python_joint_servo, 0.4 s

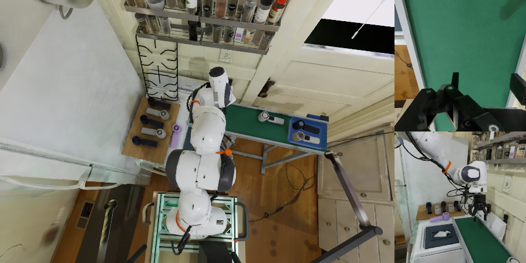R joints 4 21 -14 -108 -13 126 100, 613 -143 172, -4 -26 -97, 98 -20 1, 67. Camera 132 -7 1152, 31 3 -95, 6 -100 -1
arm.servo_j([0.077, 0.360, -0.240, -1.878, -0.230, 2.204, 1.753])
arm.gripper.move(0.067)

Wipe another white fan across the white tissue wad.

arm.servo_j([0.102, 0.285, -0.171, -1.952, -0.090, 2.199, 1.775])
